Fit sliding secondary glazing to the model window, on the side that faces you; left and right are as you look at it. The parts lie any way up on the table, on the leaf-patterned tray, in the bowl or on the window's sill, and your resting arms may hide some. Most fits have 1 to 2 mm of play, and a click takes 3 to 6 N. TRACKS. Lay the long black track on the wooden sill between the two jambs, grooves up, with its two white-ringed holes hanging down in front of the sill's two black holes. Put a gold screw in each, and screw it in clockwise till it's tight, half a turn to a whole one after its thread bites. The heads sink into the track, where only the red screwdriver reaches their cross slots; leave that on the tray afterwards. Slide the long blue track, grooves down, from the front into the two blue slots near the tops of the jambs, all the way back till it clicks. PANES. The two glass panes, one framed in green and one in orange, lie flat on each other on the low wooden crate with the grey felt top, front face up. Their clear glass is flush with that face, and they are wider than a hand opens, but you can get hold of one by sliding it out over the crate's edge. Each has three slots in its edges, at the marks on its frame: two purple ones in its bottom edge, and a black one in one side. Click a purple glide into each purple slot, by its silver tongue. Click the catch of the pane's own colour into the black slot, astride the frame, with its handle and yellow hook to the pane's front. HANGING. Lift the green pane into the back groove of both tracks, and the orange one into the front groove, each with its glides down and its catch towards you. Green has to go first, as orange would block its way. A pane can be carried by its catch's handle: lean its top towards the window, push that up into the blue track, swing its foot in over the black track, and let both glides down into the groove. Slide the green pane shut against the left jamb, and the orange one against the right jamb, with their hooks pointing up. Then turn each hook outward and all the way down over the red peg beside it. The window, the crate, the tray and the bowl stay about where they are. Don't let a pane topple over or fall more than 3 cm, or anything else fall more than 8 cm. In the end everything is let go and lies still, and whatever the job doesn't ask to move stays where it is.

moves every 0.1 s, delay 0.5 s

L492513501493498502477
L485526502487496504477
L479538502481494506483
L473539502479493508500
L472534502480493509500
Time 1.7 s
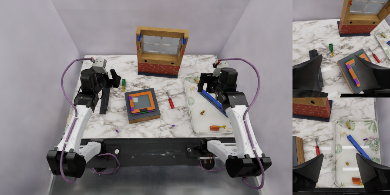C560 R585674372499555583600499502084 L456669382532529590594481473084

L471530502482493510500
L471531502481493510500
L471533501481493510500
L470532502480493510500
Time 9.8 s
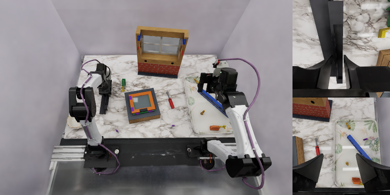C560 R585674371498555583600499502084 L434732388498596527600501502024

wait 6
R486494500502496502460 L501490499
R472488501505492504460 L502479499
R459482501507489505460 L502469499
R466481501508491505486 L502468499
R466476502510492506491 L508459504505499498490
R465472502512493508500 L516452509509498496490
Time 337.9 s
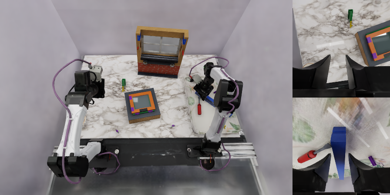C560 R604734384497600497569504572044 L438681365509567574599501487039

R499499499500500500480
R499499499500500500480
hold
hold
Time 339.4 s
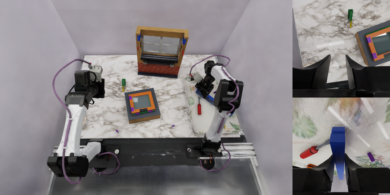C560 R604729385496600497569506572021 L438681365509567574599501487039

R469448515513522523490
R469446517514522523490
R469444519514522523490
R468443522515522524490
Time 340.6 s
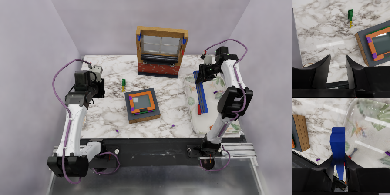C560 R584699395456584532589535529021 L438681365509567574599501487039

R467437527520519524490
R468435527520519524490
R470433527520519524490
R473433527520521523490
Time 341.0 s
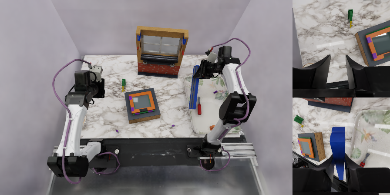C560 R578691398452573549586549511021 L438681365509567574599502487039

R476432527521522523490
R477431527521522523490
R478429526522523523490
R480426526522523523490
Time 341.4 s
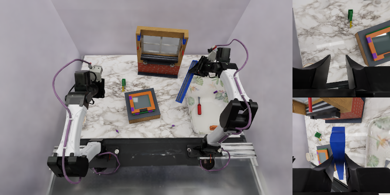C560 R569683402450559564577564500021 L438681365509567574599501487039

R481425524523524524490
R483423523523524524490
R484422521523525524490
R486421520523525525490
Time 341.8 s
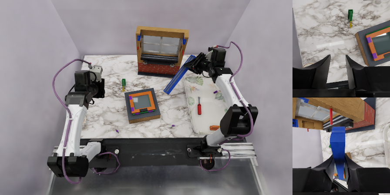C560 R561675407456546577564577491021 L438681365509567574599501487039

R487420518524525525490
R495429514521519521490
R496428515521520521490
R495427517521521522490
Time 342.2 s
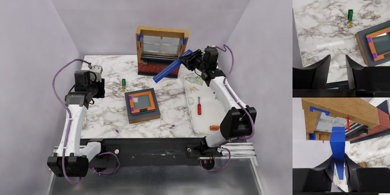C560 R553666413466533588548586486021 L438681365509567574599501487039

R489424519523523524490
R483425518523523526490
R487447516522522526490
R494467515521522526490
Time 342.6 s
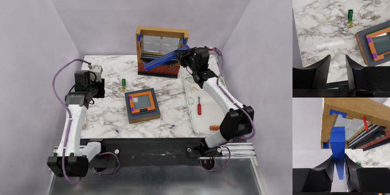C560 R547658416479521595533593486021 L438681365509567574599501487039

R504485512519518521490
R510494510516513516490
R512496507513508512490
R510488506513505511490
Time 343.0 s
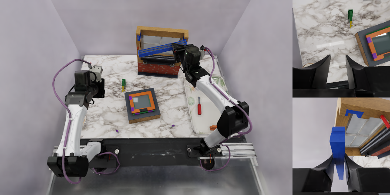C560 R540649420495511599518598491021 L438681365509567574599501487039

R507480504514503510490
R507475507513502509490
R508474509512502508490
R509473511511502508490
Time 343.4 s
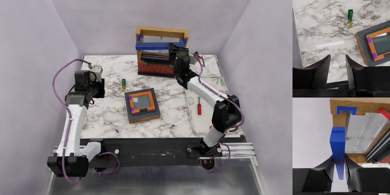C560 R538655424509505600507600495021 L438681365509567574599501487039

R508472511511501507490
R505469511511500507490
R504465511512500507490
R503462510513499508490
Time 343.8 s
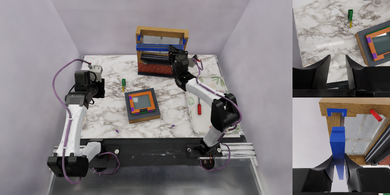C560 R539658425510503599505600497021 L438681365509567574599501487039

R502461507513499508490
R501461505513499508490
R500461503513499507490
R499461503513499507490
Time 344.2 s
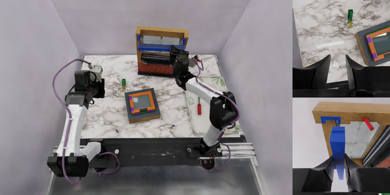C560 R542661428513504599505600495021 L438681365509567574599501487039

R499461503513499507490
R500462503512499507490
R500464502511499507490
R501473500509500506490
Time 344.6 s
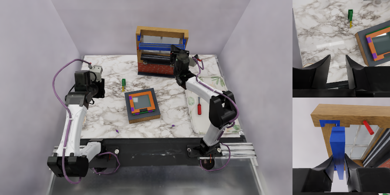C560 R543661429513504599505600495021 L438681365509567574599501487039

R501484499506500504490
R500493499503500502490
hold
hold
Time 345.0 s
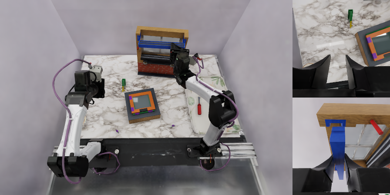C560 R542657430512500599503600500021 L438681365509567574599501487039

R500503500
R500503500
R500503500
R500503500
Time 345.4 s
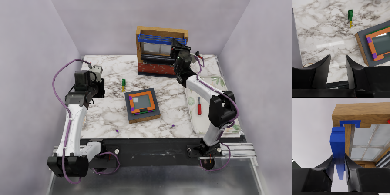C560 R542651430512493599498600507021 L438681365509567574599501487039

R500503500
R500503500
R500503500
R500503500
R500503500
R500503500
R500503500
R500503500
R500503500
R500503502
R501502503498499499490
R501502503
R501502503
R500499502
R499497501
R499497501
R499496501
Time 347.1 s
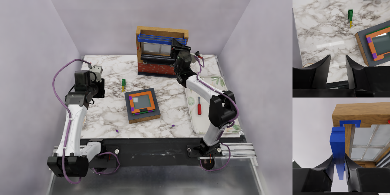C560 R543651430512494599498600507021 L438681365509567574599501487039

R499496501
R500496501
R500496501
R500498501
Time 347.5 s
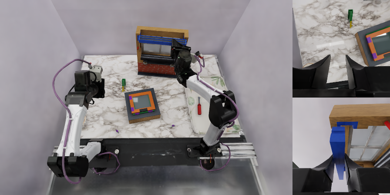C560 R543653431512495599499600505021 L438681365509567574599501487039

hold
hold
hold
hold
hold
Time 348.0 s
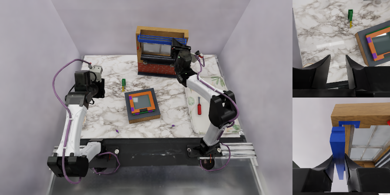C560 R543651431511495599499600506021 L438681365509567574599501487039

hold
hold
R501499499501499500490
hold
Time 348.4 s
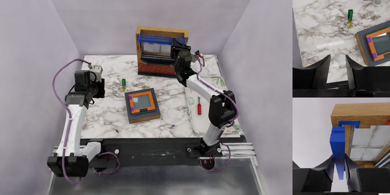C560 R543652431511495599499600505021 L438681365509567574599501487039

hold
hold
hold
hold
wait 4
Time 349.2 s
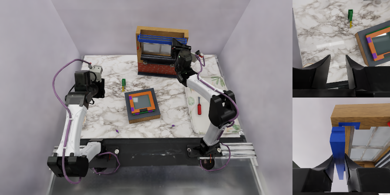C560 R543652431511495599499600506021 L438681365509567574599501487039

hold
hold
hold
R500498499
hold
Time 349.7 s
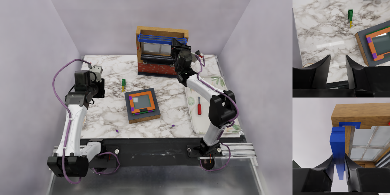C560 R543652431511494599498600506021 L438681365509567574599501487039

R500498499
R500498500
hold
hold
R500498500
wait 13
R500498499
hold
hold
hold
hold
hold
hold
hold
hold
hold
hold
R500500500
R500502501
R500503502499500500490
R500504502
R499506503
R499507503
R498508503498500499490
R498510504
R498511505
R498512505
R498514505497500499490
R497515506497500499490
R497516507497500499490
R497518507496500498490
R497519508496500498490
R497521508496500498490
R497520508496500498490
R497520508496500498490
R496520508496500498490
R496520508496500499490
R497520508496500499490
R497519507496500499490
R498516506497500499490
R499509503
hold
hold
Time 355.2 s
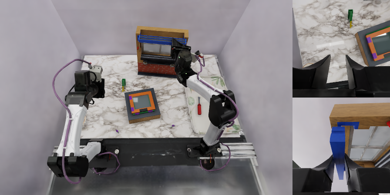C560 R543653432511495599499600506021 L438681365509567574599501487039

R500499501
R501498501
R501497502
R501496503
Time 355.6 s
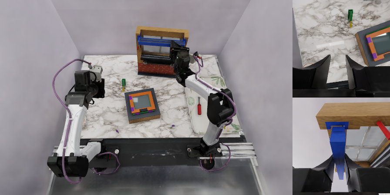C560 R542657433511498599500600502021 L438681365509567574599501487039

R501496503
R501498502
hold
hold
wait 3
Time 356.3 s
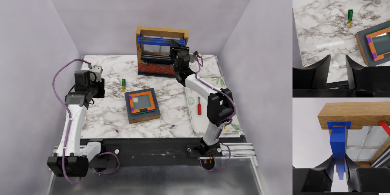C560 R542656434510497599500600503021 L438681365509567574599501487039

R501499503
R501498505
R501498507
R501499508
R501499508
R501499507
R501499507
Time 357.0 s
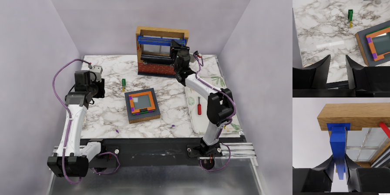C560 R542656434510498599500600502021 L438681365509567574599501487039

R501499507
R501498506
R502499506
R502499505
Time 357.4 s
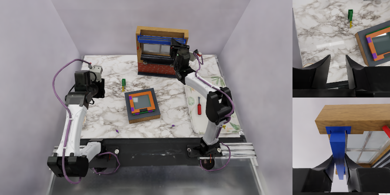C560 R542656437510498599500600502021 L438681365509567574599501487039

R502499505
R502499505
R502499505
R502499506
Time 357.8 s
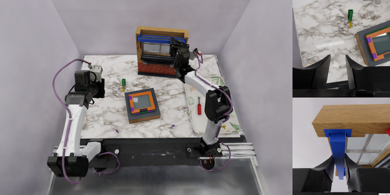C560 R542656439510498600500600502021 L438681365509567574599501487039

R501499506
R501499506
R501499505
R500500500500500500490
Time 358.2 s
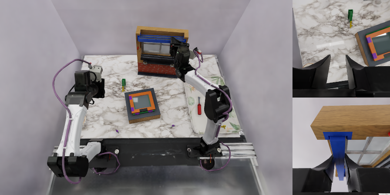C560 R542656440509498600500600502021 L438681365509567574599501487039

hold
hold
hold
R499500499499501500490
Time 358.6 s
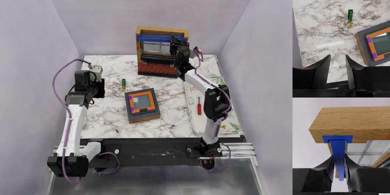C560 R543656442509498600500600502021 L438681365509567574599501487039

R498500499498502500490
R498501500498503501490
R498501501497503501490
R502501503498503501490
R504501505499503500490
R503501506
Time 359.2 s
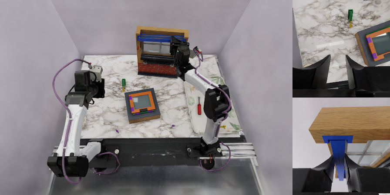C560 R543656442509499600500600501021 L438681365509567574599501487039

R501500506
R501500505
R501500504
R500500500
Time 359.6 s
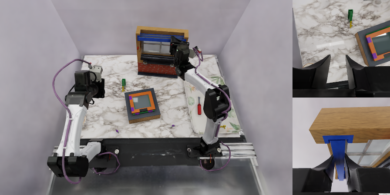C560 R543656442511501599500600499021 L438681365509567574599501487039

hold
R500500499
R500500498
R500500497
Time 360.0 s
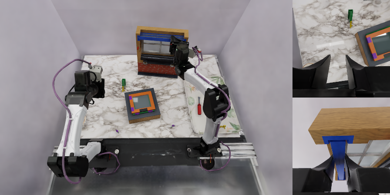C560 R543656443512501599500600499021 L438681365509567574599501487039

R500500496
R501500495
R501500495
R501500494
R501500493
R501501492
R501500492
R501499492
R501499492
R501499492
R501499492500499499518 L508508499502508498461
R501500493499499499518 L517516498504516496461
R501500494499500499516 L524523497506523495476
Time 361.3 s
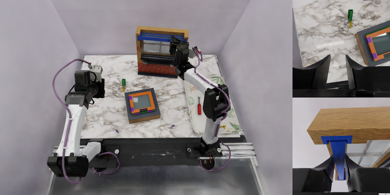C560 R543657443512501599499600499021 L438681366509567574599501487039

R500496496 L529522497509527494500
R498497491 L532517500512530493500
R497500486 L533516501513531493500
R496504473499499499500 L533514501513531493500
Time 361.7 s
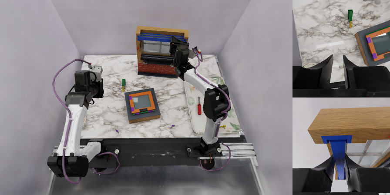C560 R543657442512501599499600500029 L439683365510567574599501486013

R493503463 L533512501513530494500
R492500465 L527506501512525495500
R493503467502494500500 L526507500512524495500
R496512470502489500500 L526510500511525494500
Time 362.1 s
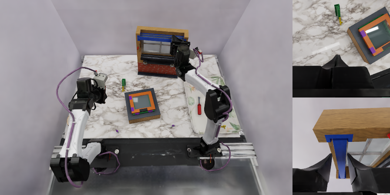C560 R544656440512500599499600500038 L445693363529564572594495466000

R497521475500488499500 L523512498509522495500
R492525476500483499500 L525514497509524494500
R490524477501479500500 L527513496511525494500
R492519481502481500500 L524510496510523494500
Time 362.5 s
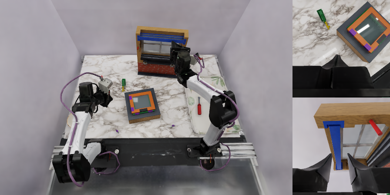C560 R542658429509503600500600497038 L452698363548556567583494445000

R490519479502480500500 L525512495509524494500
R487518477503477500500 L527511495510525494500
R488515479503480500500 L524510494509522494500
R489518477503479499495 L526514492509522494500
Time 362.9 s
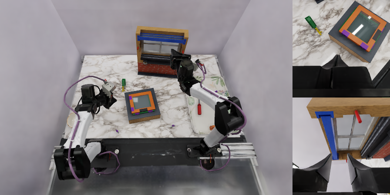C560 R542665419498505600501600495038 L458704363562550561572494431000

R487518475504477499495 L528513492509522494500
R488516477504480499500 L526510493508520494500
R489518475504478499500 L525510494506515495500
R488518473504477499500 L524508496506511496500
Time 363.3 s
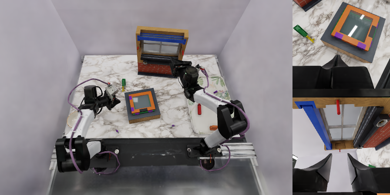C560 R541674412481508598502600492038 L462709363574544551558496419000

R490515476504480498500 L521506495505508496500
R489520474504478498500 L516503495502506497500
R488522472504476498500 L508499496500504497500
R490520476504479498500 L505498496499503497500
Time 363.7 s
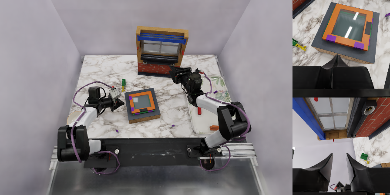C560 R540682405464510593503600491033 L468714363582539541546498411000

R490528475502478497500 L505499495498503497500
R489534473502477497500 L505499495498503497500
R491532476501480497500 L505499494498503498500
R492536473501478497500 L504500495498502498500
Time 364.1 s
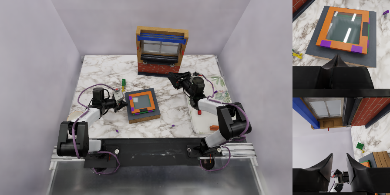C560 R538688397447510585504600491033 L472717363585536538540503408000

R492534471502477498500 L503500496
R493529475502480498500 L501501497
R493533473501479498500 L501501498
R493529473502479498500 L500501498
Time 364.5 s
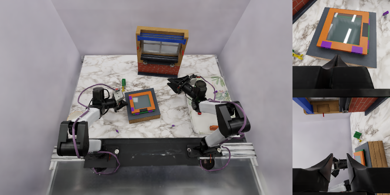C560 R537694389433509573506600493033 L473716363586535537539503408000

R494529474502480498500
R497525480501485498500 L500502499
R497522482501487498500
R498520485502488499500
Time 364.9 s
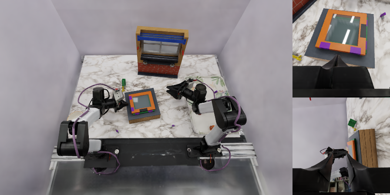C560 R535703382421511560508599492033 L473716362587534536538501408000

R498522486501489499500
R499523487499490499500
R500520488499491498500
R500518489500492499500
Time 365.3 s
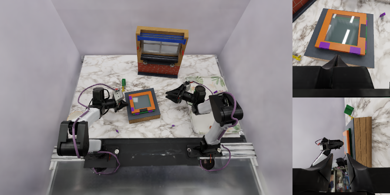C560 R534708375412511547510599494033 L473716362587534536538501408000

R500519490499493499500
R500521491498493499500
R500520491498494499500
R501516493499495499500
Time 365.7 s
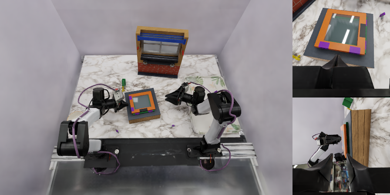C560 R533711372409511539510599496033 L473716362587534536538500408000

R501514496499496499500
R501513497499497499500
R501513498
R501513499
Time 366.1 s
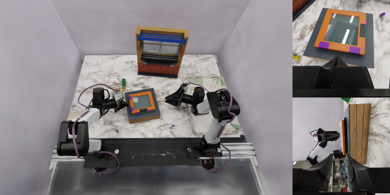C560 R533713369407511534511599497033 L473716362587534536538500408000

R501513499
R501511499
R501505500
hold
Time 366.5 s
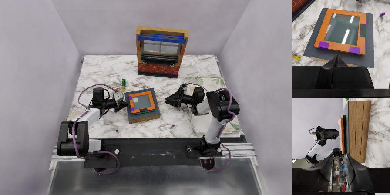C560 R533714368406511532511599498033 L473716362587534536538500408000

R500498501
R499498502
R499498502
R500498502
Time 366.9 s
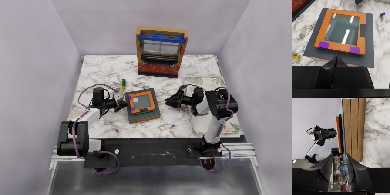C560 R533717368406512530512599495033 L473716362587534536538500408000

hold
hold
hold
L503500501
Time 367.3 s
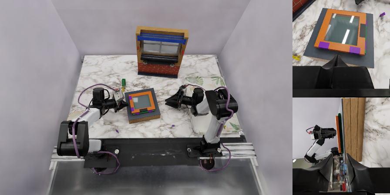C560 R533717368405512530512599496033 L474716362587534536538500408000

L507500502
L510500502
L511500503
L512500505
L514499506
L517499507
L519498507
